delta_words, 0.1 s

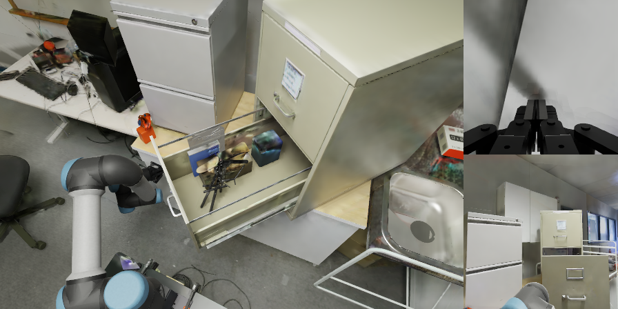R -382 1217 782, 71 41 57, -4 -79 61, 1. Camera 1105, 0 81 59, 100 1 0

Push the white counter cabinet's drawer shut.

R right 2 up 1 away 4 tipaway 0 close 1
